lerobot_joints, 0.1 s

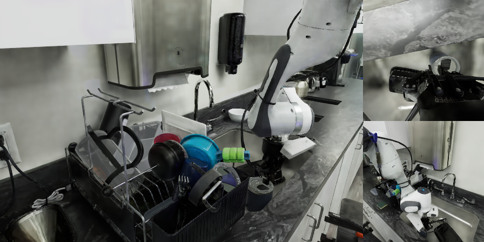R joints -15 32 -12 -136 25 166 -31, 409 -250 114, -1 0 -100, 34 94 0, 23. Camera 234 523 620, 55 -75 -35, -81 -59 -1
{"j1.pos": -15.0, "j2.pos": 31.7, "j3.pos": -12.4, "j4.pos": -136.5, "j5.pos": 25.0, "j6.pos": 165.6, "j7.pos": -31.3, "grip.pos": 27}

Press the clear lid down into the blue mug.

{"j1.pos": -14.9, "j2.pos": 31.7, "j3.pos": -12.7, "j4.pos": -136.0, "j5.pos": 24.7, "j6.pos": 165.2, "j7.pos": -31.2, "grip.pos": 27}
